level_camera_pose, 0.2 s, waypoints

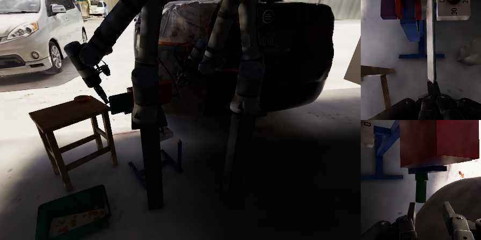R -4 459 1282, -44 86 25, -50 -47 73, 36. L -394 462 1018, 27 94 21, 56 2 -83, 0. Camera 1096, 0 49 87, 100 0 0
R499615570456586525450453573036 L401615504527594521556502417000

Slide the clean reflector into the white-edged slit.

L404615506527594521556502417000
